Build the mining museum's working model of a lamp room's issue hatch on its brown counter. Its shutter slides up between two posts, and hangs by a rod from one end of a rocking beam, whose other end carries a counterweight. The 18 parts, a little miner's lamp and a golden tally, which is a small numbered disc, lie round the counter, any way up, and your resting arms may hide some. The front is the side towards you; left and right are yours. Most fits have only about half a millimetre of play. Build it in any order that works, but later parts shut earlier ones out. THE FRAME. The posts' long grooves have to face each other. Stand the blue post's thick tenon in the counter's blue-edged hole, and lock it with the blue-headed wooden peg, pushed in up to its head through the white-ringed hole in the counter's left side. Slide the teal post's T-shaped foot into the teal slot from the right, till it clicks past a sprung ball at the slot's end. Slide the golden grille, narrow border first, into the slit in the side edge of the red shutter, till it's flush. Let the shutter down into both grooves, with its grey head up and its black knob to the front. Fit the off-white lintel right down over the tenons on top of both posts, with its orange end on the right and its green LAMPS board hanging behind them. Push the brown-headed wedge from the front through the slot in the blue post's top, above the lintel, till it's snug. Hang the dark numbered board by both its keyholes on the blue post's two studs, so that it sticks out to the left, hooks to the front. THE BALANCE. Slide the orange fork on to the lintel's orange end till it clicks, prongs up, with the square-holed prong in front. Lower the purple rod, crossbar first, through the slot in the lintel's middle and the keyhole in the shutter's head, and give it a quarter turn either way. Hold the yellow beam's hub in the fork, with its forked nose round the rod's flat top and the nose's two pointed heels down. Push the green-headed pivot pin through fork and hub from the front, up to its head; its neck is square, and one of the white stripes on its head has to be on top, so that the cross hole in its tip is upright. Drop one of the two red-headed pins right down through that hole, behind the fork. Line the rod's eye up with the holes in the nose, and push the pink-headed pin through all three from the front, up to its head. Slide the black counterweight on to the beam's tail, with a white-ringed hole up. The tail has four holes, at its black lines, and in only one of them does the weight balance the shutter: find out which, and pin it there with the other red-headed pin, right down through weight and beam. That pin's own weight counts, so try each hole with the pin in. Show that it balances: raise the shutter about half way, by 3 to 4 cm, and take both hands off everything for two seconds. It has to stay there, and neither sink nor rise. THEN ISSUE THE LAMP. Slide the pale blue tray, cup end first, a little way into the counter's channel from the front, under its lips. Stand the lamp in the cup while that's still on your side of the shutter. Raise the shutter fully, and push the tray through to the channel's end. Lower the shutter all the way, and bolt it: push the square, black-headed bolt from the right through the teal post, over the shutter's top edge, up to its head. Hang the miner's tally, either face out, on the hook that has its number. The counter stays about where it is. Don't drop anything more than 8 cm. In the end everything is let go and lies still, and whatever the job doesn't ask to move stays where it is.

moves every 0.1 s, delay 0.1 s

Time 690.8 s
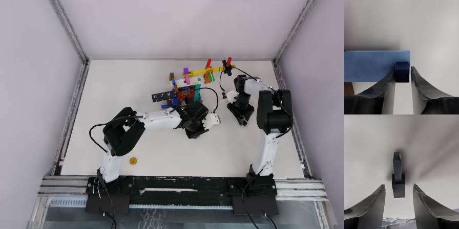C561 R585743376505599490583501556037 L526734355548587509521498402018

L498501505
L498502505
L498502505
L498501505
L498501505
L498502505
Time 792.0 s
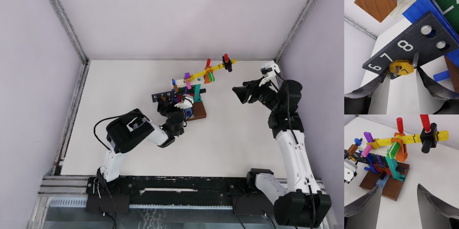C561 R560665377442513581582512557049 L486710391480501598571569514042

L499498500
L499498500
L499498500
L498499500
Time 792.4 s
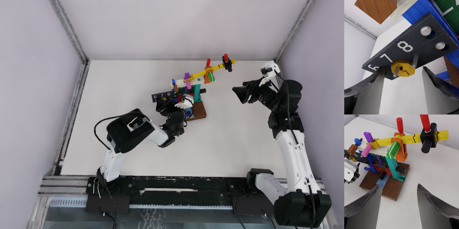C561 R560665377442513581582512557049 L486710391480501598571568515052

hold
hold
hold
hold
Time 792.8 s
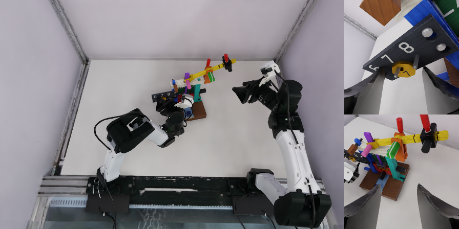C561 R560665377442513581582512557049 L486710392479500598572568515052

hold
L502500492500500500500
L505499484501500499500
L504497471500503497500
L502496460499506496500
L496491455497512493500
